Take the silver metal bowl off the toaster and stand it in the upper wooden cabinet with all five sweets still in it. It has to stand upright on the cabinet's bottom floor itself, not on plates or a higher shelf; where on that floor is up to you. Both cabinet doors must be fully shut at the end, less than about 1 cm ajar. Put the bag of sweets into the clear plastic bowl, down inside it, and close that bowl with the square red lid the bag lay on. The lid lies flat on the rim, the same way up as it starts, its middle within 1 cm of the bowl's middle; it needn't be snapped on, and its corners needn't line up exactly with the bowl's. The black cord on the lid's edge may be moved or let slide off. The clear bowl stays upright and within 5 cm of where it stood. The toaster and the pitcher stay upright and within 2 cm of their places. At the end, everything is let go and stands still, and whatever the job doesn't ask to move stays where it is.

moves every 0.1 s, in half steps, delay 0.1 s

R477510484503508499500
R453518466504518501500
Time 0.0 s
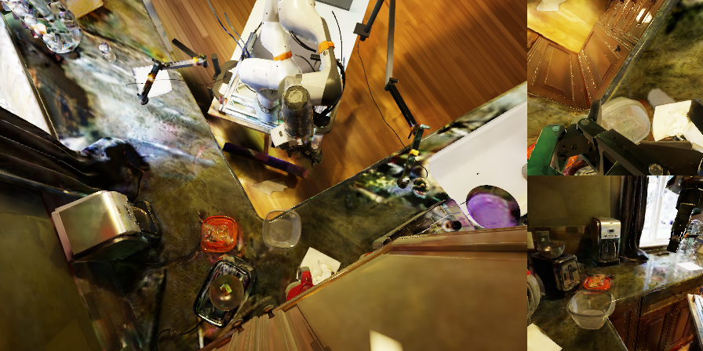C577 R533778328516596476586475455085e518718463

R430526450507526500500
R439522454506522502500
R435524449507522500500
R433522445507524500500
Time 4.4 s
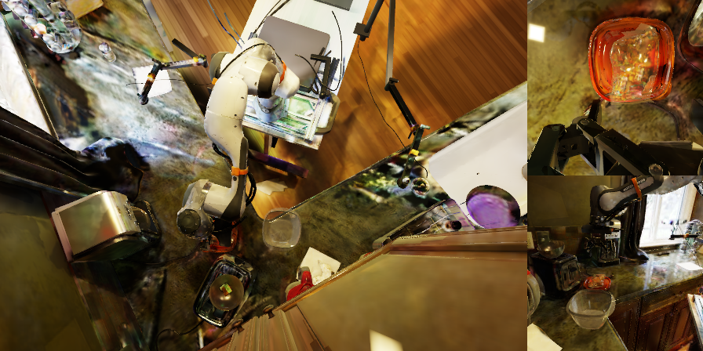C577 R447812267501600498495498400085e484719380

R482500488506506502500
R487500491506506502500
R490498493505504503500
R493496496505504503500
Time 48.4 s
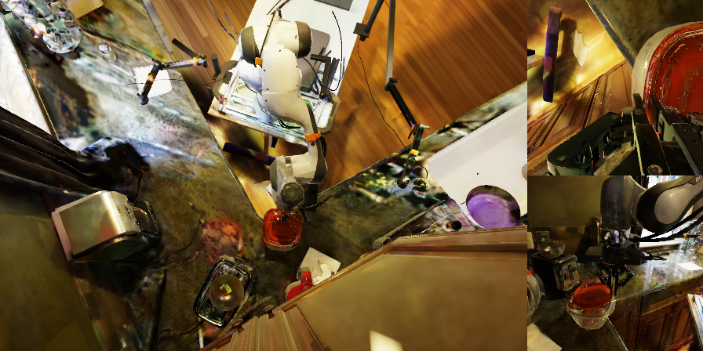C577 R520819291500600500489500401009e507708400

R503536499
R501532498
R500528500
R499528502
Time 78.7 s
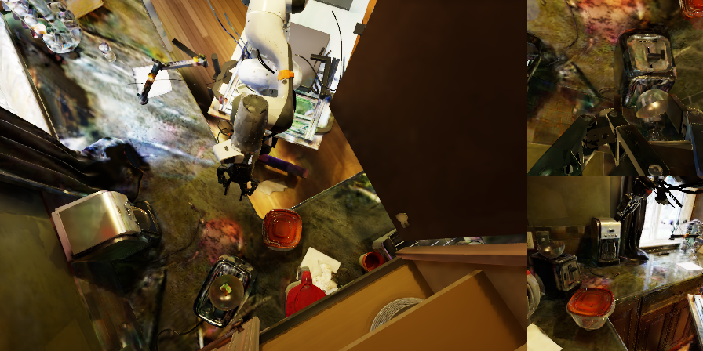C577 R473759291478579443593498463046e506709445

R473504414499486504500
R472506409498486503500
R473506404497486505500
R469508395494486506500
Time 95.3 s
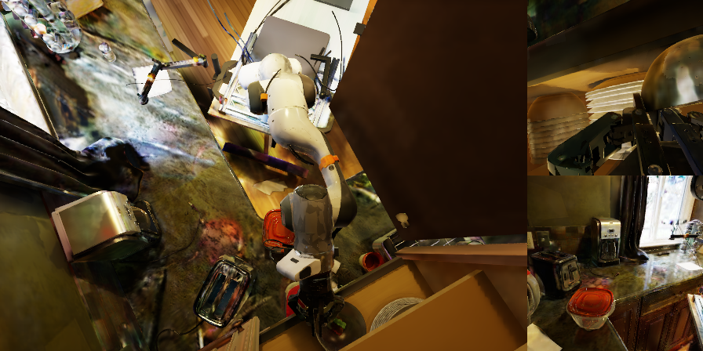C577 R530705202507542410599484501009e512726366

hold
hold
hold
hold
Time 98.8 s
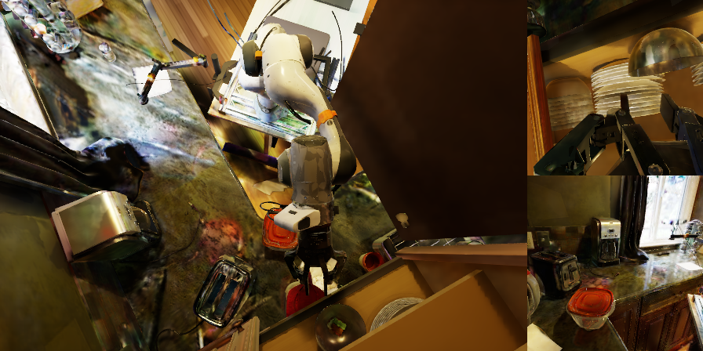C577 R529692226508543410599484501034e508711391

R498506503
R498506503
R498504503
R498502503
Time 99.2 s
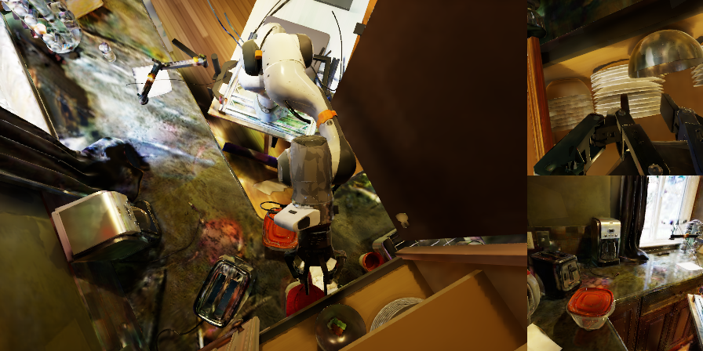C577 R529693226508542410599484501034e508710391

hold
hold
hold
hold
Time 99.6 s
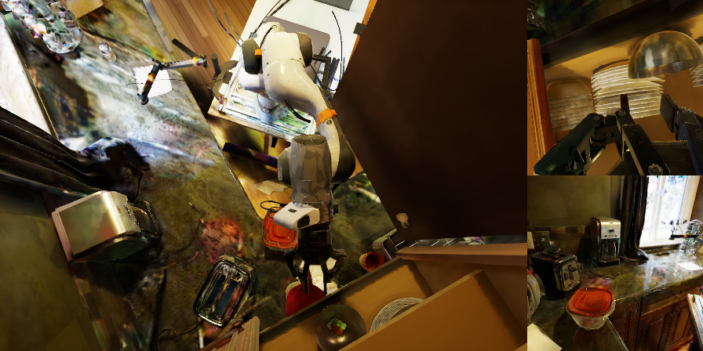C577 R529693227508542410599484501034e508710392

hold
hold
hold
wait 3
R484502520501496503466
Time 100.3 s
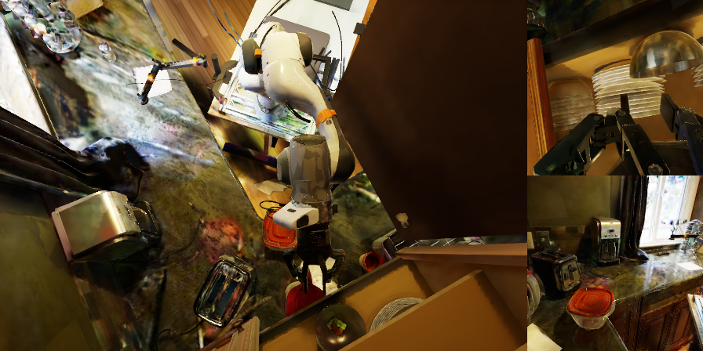C577 R528693227508542410599484501034e508710393

R465506544501494506466
R449508569502490508470
R454508568503490507479
R452510579504488508488
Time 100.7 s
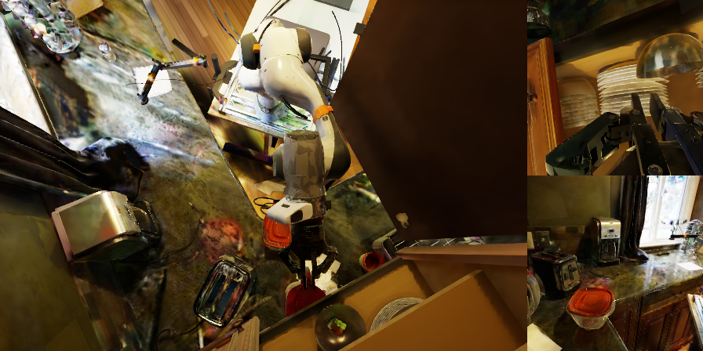C577 R522693232508542410599487502004e506708398

R453512584504486508500
R450516589504484508500
R460516574504486508500
R460518577504486508500
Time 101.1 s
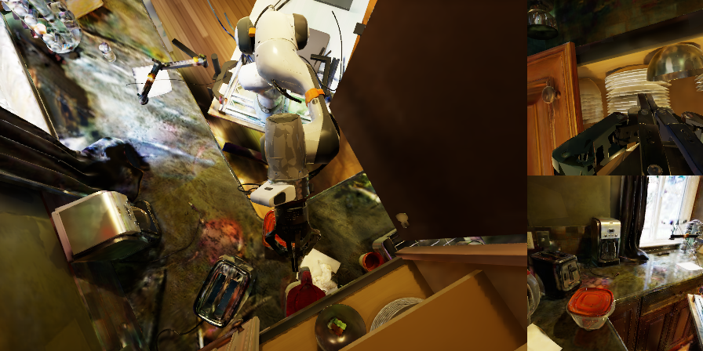C577 R516693240510543410599489506000e504706407

R461518580506486509500
R457520589506484509500
R469518575507486507500
R475516584508486506500
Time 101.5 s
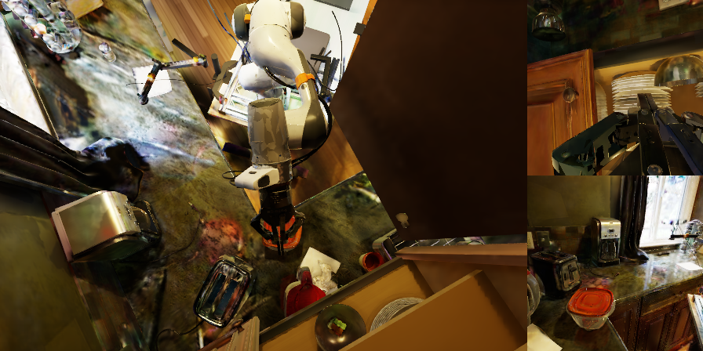C577 R506694251512545411599494510000e502705418

R483516590508486506500
R485516598507486507500
R492514584507488504500
R497514590507488504500
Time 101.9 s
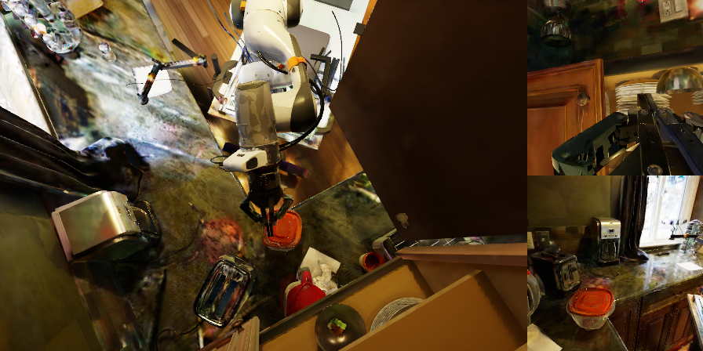C577 R502695261513547413599496512000e500706427

R501516595508488506500
R501516602510490507500
R502514586508492506500
R503514592507494507500
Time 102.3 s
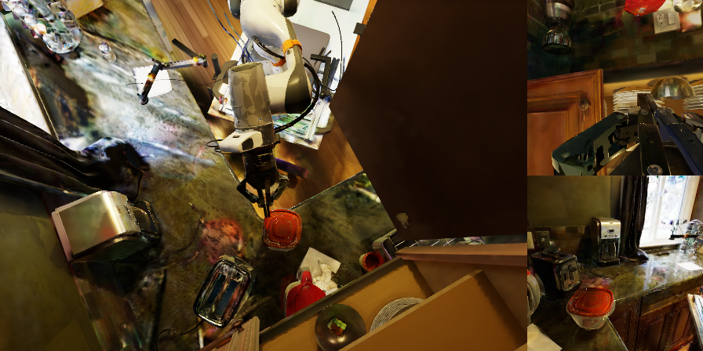C577 R501696274515550415599496515000e498708439

R506516595509496508500
R507518604510498509500
R508514588509498508500
R515512589508502506500
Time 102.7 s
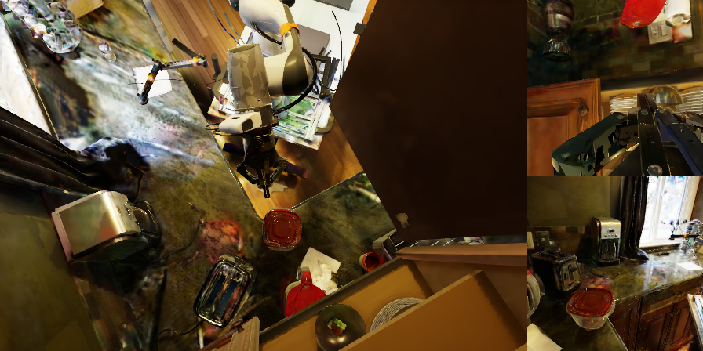C577 R501698286516553416599497517000e498711449

R518514592508504506500
R522516599510506507500
R519514583510506507500
R522512585510506507500
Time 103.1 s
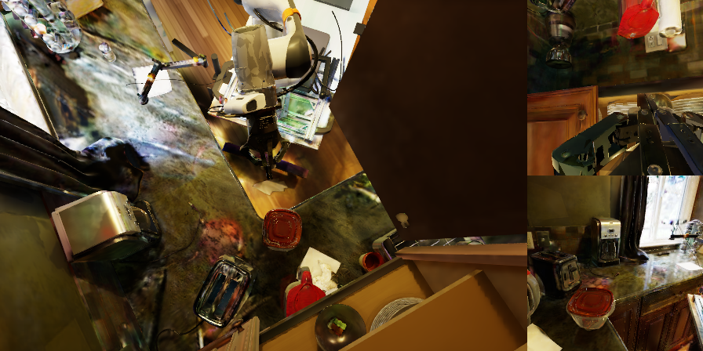C577 R503698297514555418599498516000e499714458

R525512589511508505500
R528514594511508505500
R524512579508508506500
R525512582508508506500
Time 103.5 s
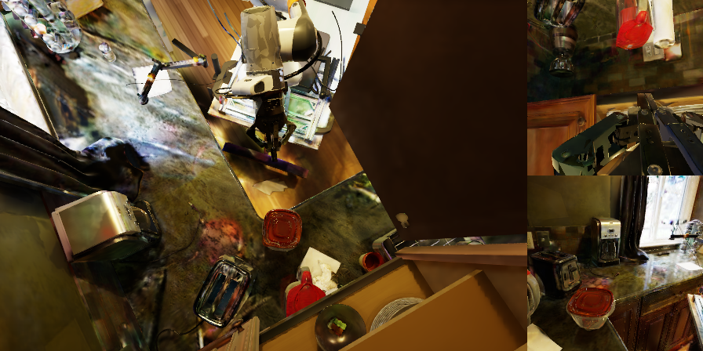C577 R506699309512558419599498513000e501719466

R527514586510510507500
R530514592511510505500
R524510576508510506500
R524510579508510506500
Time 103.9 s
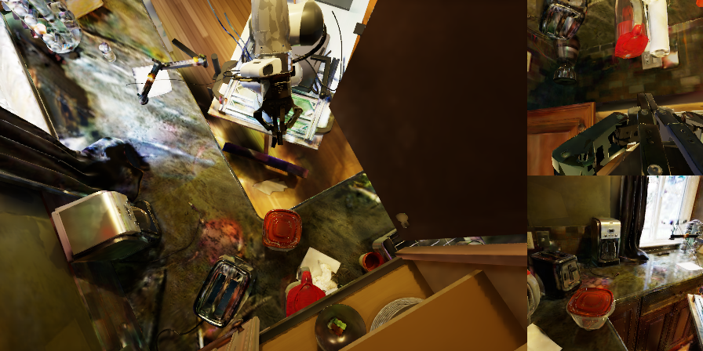C577 R510700320510560421599497510000e503725474

R525514584510510507500
R530514592511510505500
R525512574508508506500
R525510577508510506500
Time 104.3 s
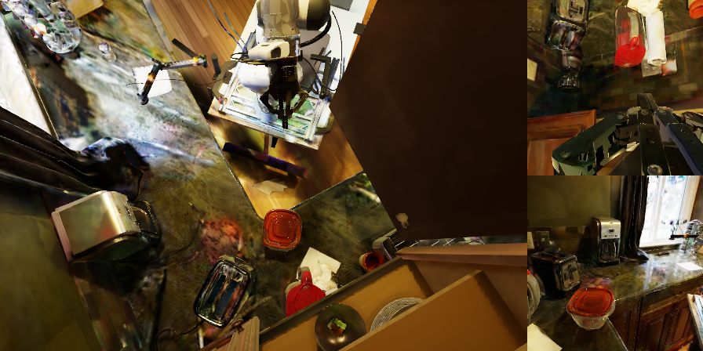C577 R514701334507563423600497507000e505731480

R526514583510510507500e544540532
R531514591512512508500
R526510573510510507500
R535510574508510506500
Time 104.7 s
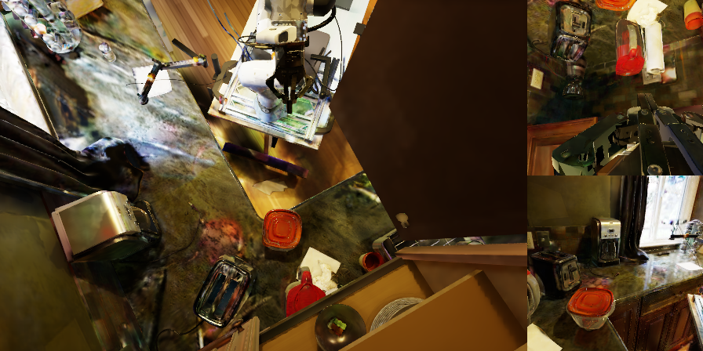C577 R516702344504566425600498504000e507737485

R543510575508508506500
R553514582509508504500
R547510566507508504500
R561510560505506503500
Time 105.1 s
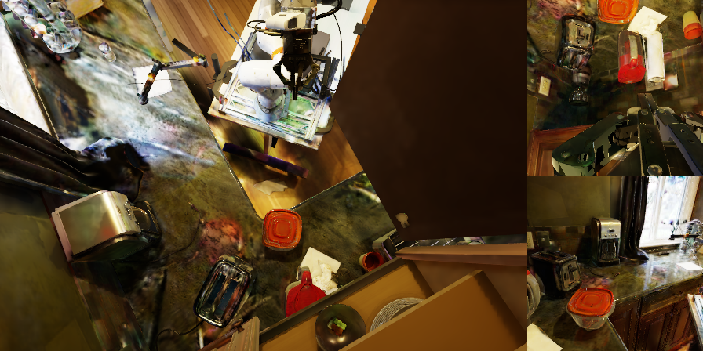C577 R521704354500567426600499500000e509743489

R573514556503506502500
R585520557503506502500
R570516542503506502500
R575520536503506502500
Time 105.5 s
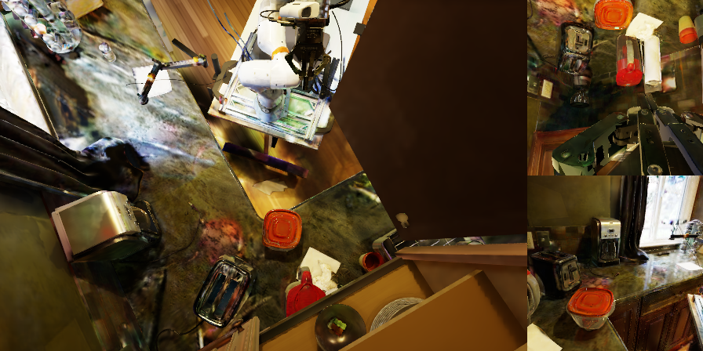C577 R529706362498567426600499497000e511748492

R582524529502504501500
R596528529501504503500
R605532527501506503500
R607536524498506503500
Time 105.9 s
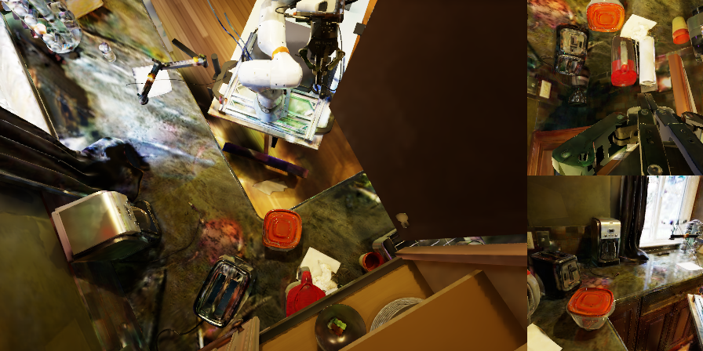C577 R541708367497565424600499495000e514752494

R606538521498506503500
R595540494495506504500
R579540472493506503500e540514498
R566536455492504502500e534506496
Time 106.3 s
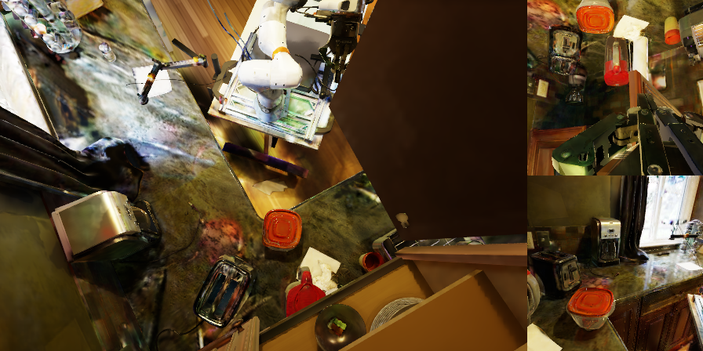C577 R554712370494563422600500492000e517756495

R547528459
R535524459496500502500
R528518459
R526516457497498501500
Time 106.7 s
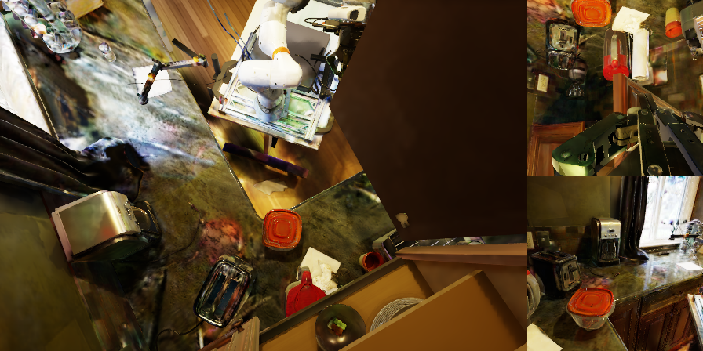C577 R557715365492560420600500491000e519757495

R525516459e516486491
R524516461499498502500e514484490
R525514464
R525514466
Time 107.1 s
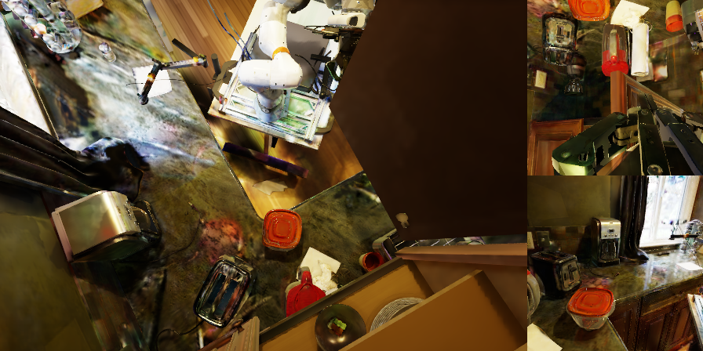C577 R557716360493557418600499491000e519756495

R524514468501500503500
R524512468
R522512474e509482490
R522510478e509482490
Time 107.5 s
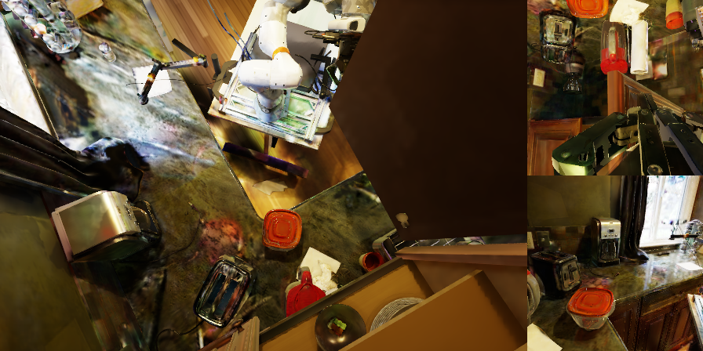C577 R558717358493556418600499491000e519756495

R521508483
R520506485
R520506485
R518504488
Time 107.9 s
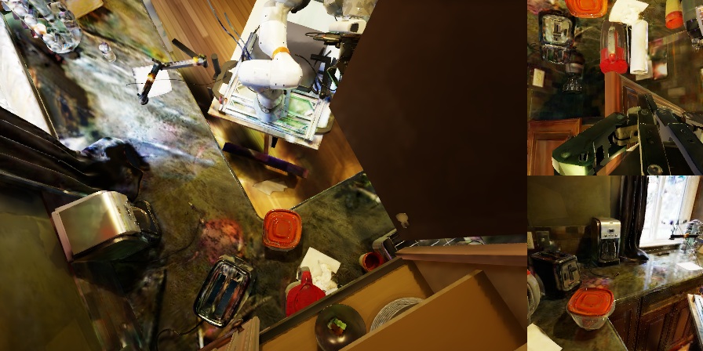C577 R559718357493557418600499491000e520755494

R511500491
R506496494
R501492498
R500494500
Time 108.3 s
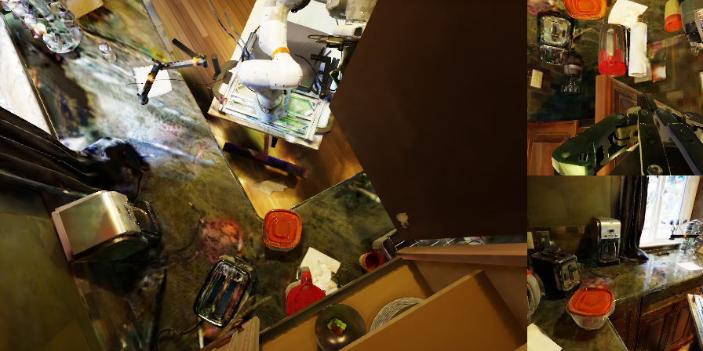C577 R561719356493557418600500491000e520754494

R499496502
R498500503
R498502503
R498502503
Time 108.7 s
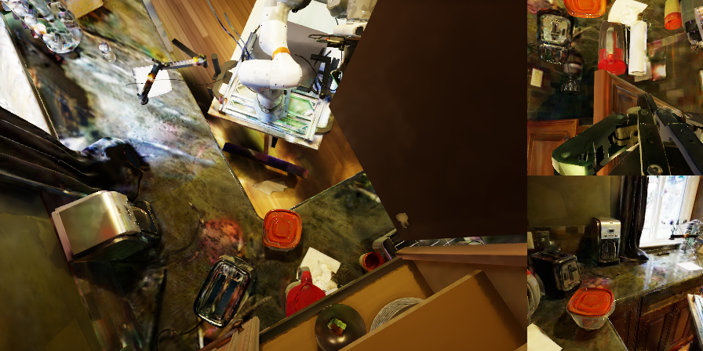C577 R561718355492557418600500491000e521753493

R498502503
R498502503
R498502503
R498502503
R498502503
R498502503
R477502494
R460500485
R441500477500498500500
R427502468
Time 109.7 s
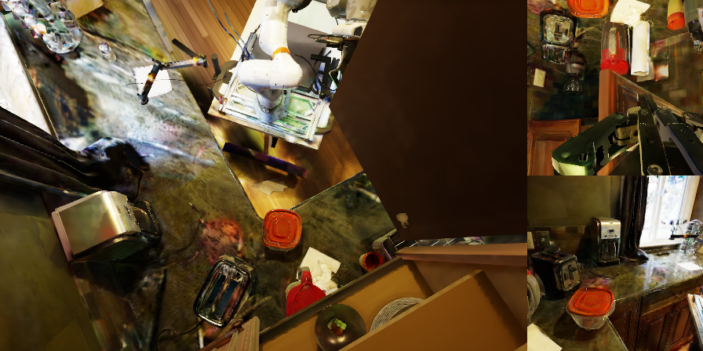C577 R557718355491558419599501489000e520753493

R419502460498492499500
R411504450497490501500
R407504445497490501500
R430506453497490501500
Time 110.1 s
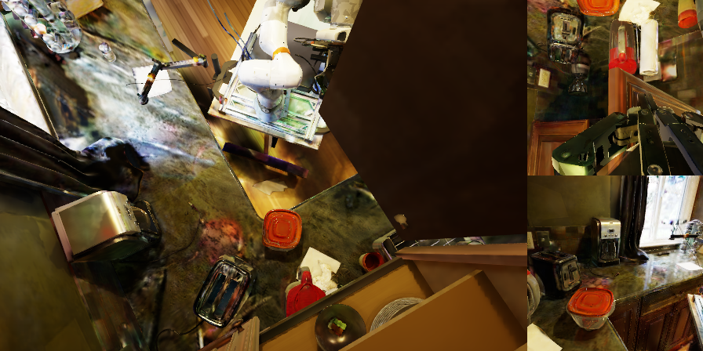C577 R547717351491558419599501490000e519752493

R435506449498490499500e464476493
R436506445497488501500
R430506436498488499500
R445508446498488499500
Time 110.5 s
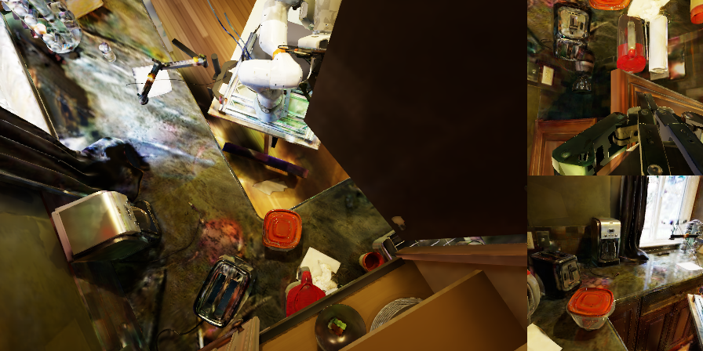C577 R536717345492558419600501491000e517750492

R446508440498488499500
R447508435498486499500
R441508427498486499500
R453508437498488499500
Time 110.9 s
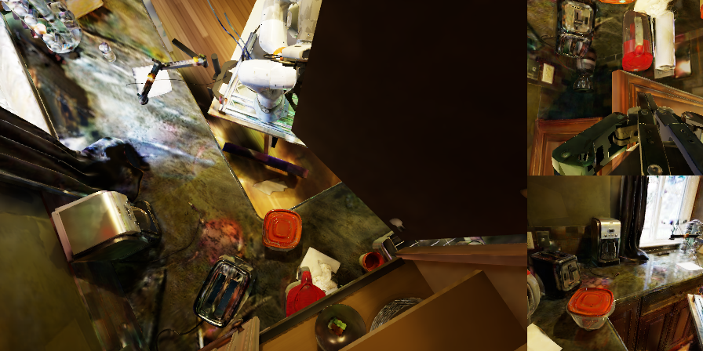C577 R526717337494558418600501493000e515745490

R452508432498488499500
R453508427497488501500
R448506419497488501500
R459508432497488501500
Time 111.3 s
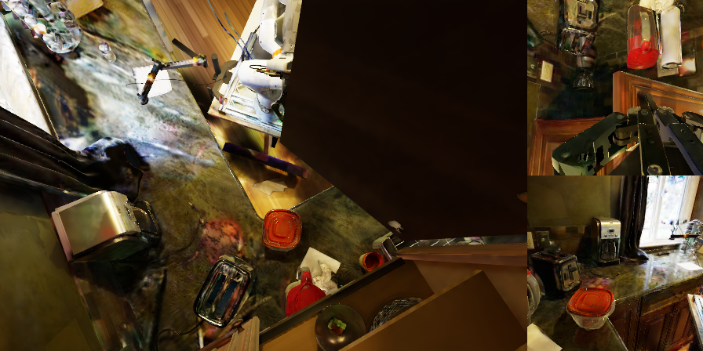C577 R516717328496557418600500496000e513738486

R461508425500488500500
R462504421500488500500
R458500412498488499500
R468498423498490499500
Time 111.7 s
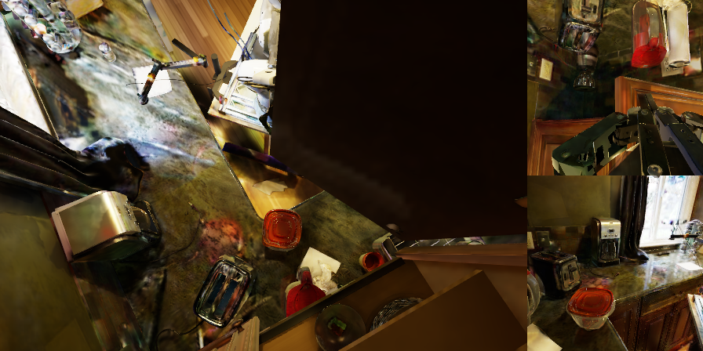C577 R509718320498558418600501498000e511732481

R469498417498488499500
R471498411497488501500
R468496404497488501500
R478498418497490501500
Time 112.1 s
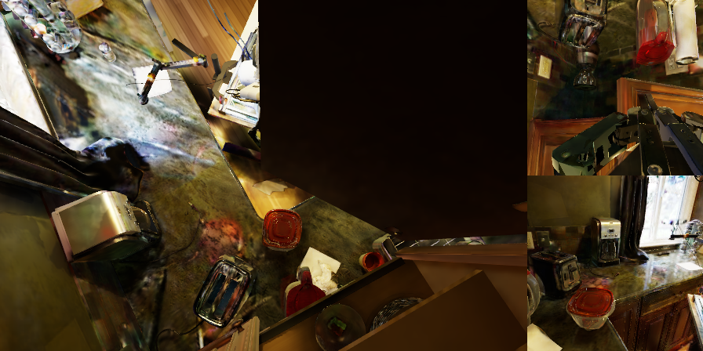C577 R502718310499558419600500500000e508725474

R480498412498490499500
R480498407497488501500
R477496398497488501500
R484496412497488501500
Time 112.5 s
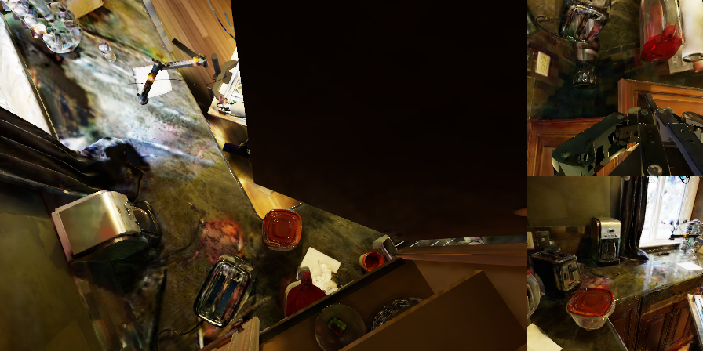C577 R497718300501558419600501502000e505718465

R486496406497490498500
R489496401497490498500
R489496394497488498500
R494496409497490498500
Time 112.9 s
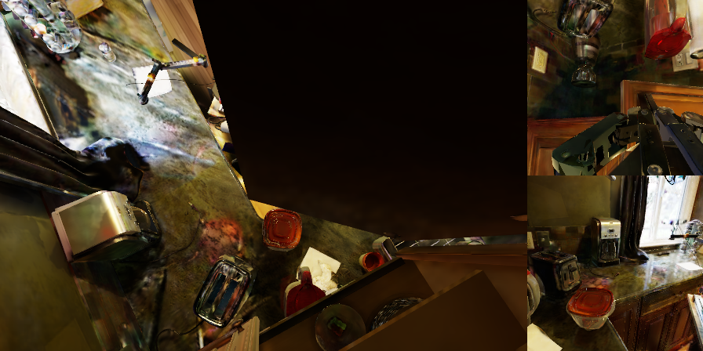C577 R492719289502559419600501504000e502713454

R497496404497490498500
R500494399495490497500
R502494390495488497500
R503494406495490497500
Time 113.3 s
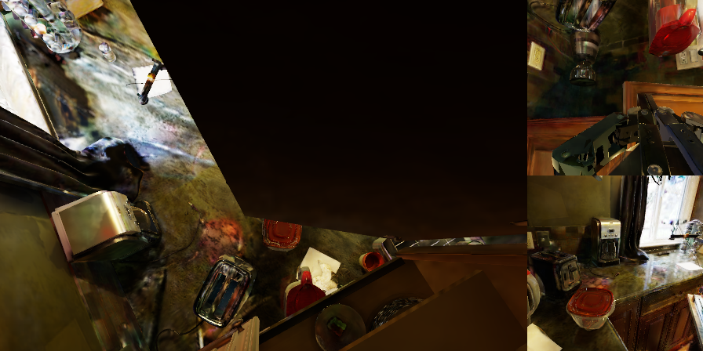C577 R489719277504559420600501506000e500708443

R507494401495490497500
R510494396495490497500
R511492387495490497500
R512494404494490498500
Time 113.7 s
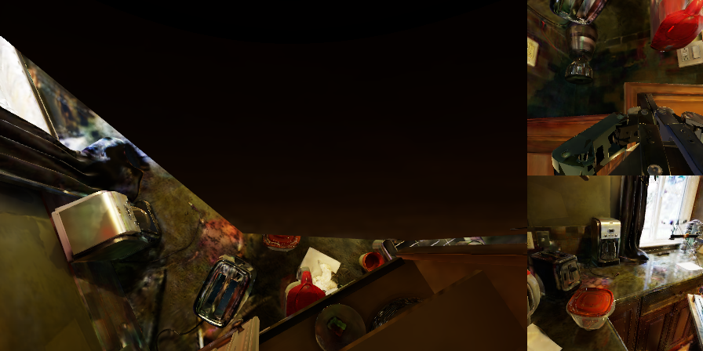C577 R488719265506559420600501508000e499706432

R515494399494492498500
R518494394494492498500
R518492387494492498500
R519492404494492498500
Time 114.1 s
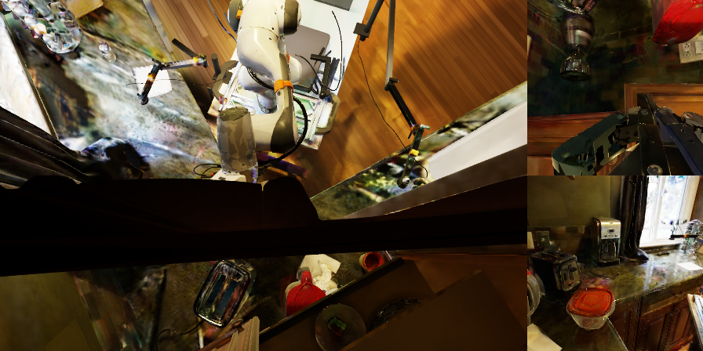C577 R488719253508559420599501511000e499705419

R522492399496492499500
R526492397496492499500
R529492389497490498500
R528494408497492498500
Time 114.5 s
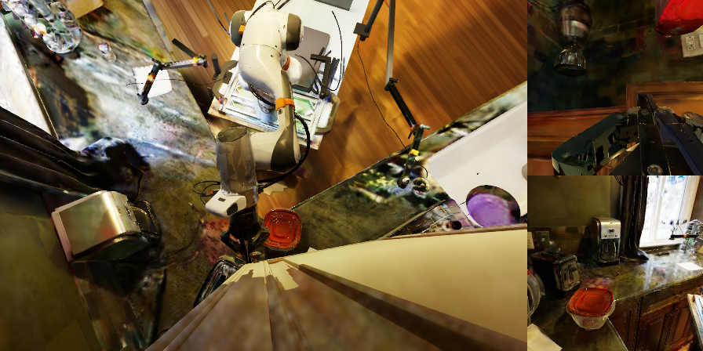C577 R489719241510558419599501512000e501706407

R532494403497492498500
R537494402498492499500
R539492403498490499500
R536492411497492501500
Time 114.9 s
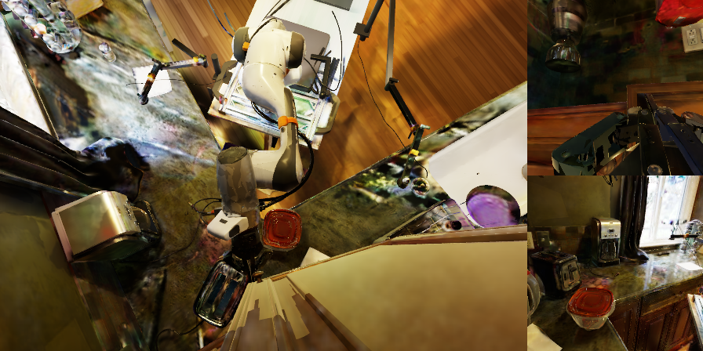C577 R491719229512558420599500515000e502709395

R533492419496492499500
R528492430496494499500
R525492442497494498500
R521492451498494499500
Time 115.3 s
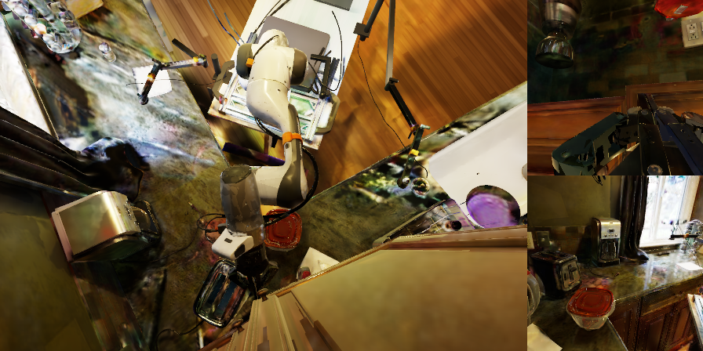C577 R495719219513558420599501517000e504714384

R521492458
R521490466
R521492468497496498500
R522492471497496498500
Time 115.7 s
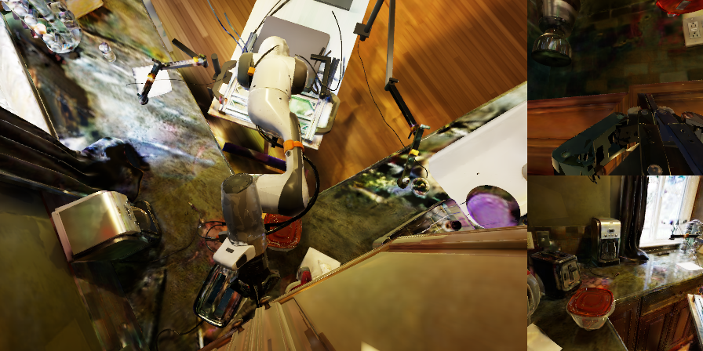C577 R496719215513559420598502518000e505717379

R520494475498496496500
R520494477498496496500
R518494481498496496500
R518494483496496495500
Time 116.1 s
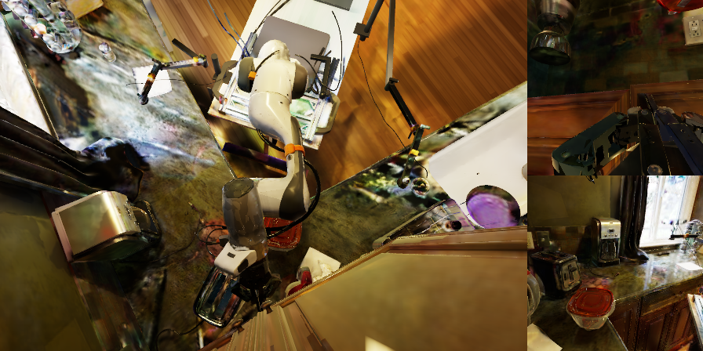C577 R496719213513559420598502518000e505718376

R518494483496496495500
R520494485498496496500
R519494486
R519494489
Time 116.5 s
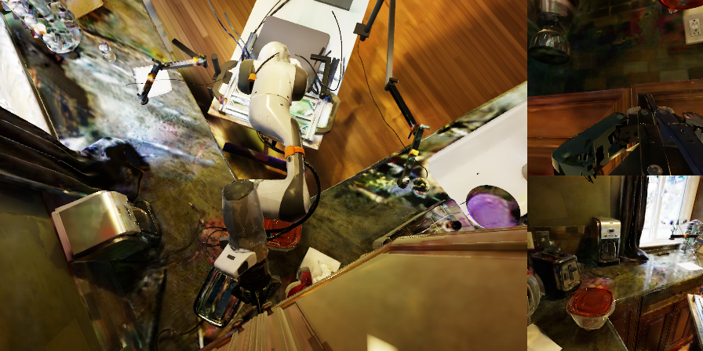C577 R496719212514559420598502518000e505719375

R518494491
R518494491
R517496492
R513498495
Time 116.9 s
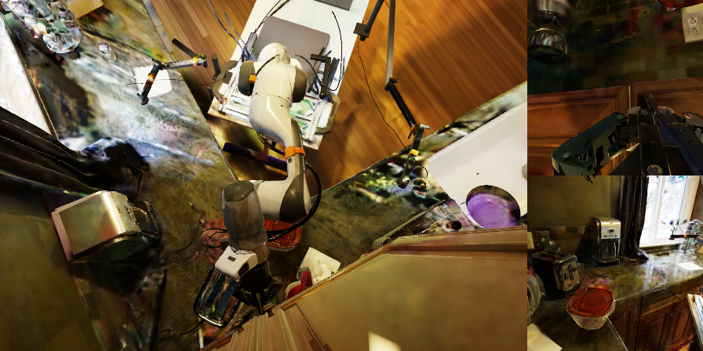C577 R498718211515558420598500519000e505720374

R507500497
R506500499
R506500499
R506500499
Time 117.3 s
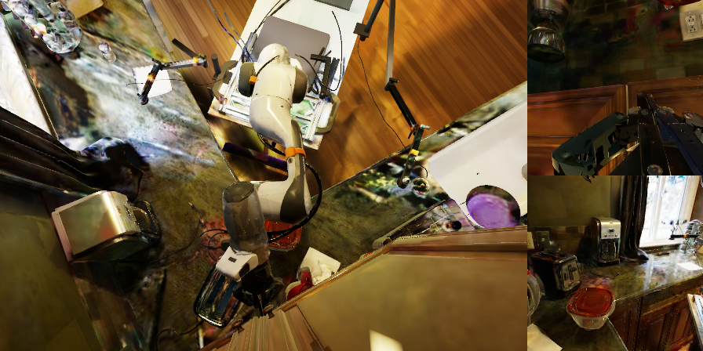C577 R498718210516558420598500519000e505720374

R506500499
R506500499
R506500499
R506500499
R506500499
R506500499
R506500499
R490500525
R477500552
R477500552
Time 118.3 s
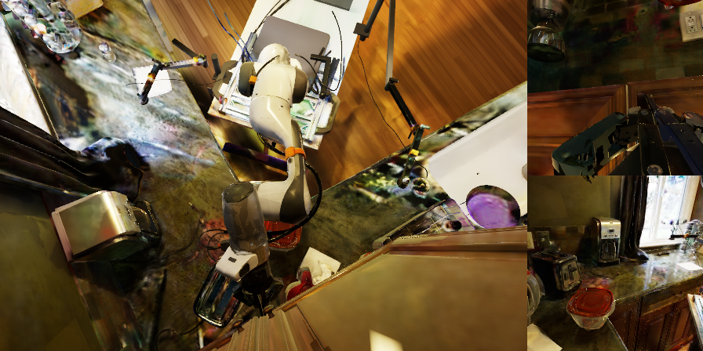C577 R498718211516558420598501520000e505719374

R463504576500502500540
R454510594500502500540
R456514586500502500540
R455526595501502498540
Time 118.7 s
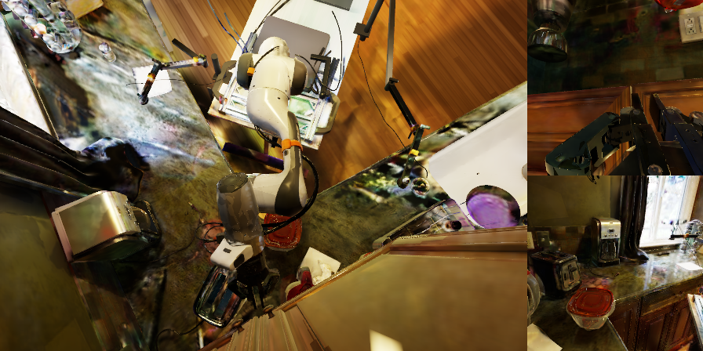C577 R495718216516557420598501520017e504716380

R454534597501502498540
R454538594500502500540
R464534579502502501540
R467530574502502501539
